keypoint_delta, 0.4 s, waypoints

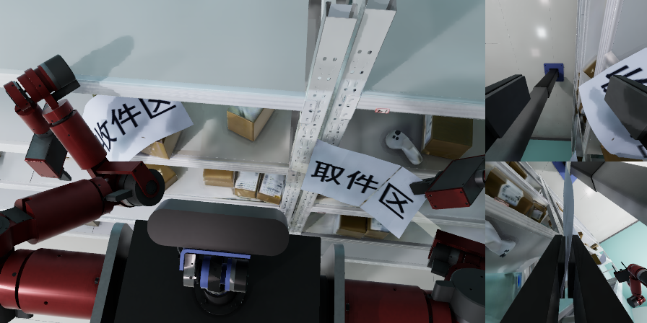R 418 967 383, -56 80 19, -67 -31 -67, 2. L -428 974 456, 0 100 -3, 10 3 99, 78. Camera 1127, 0 91 42, 100 0 0

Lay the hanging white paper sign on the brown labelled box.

R581478474477462547480458562 L500500500500500496500500504
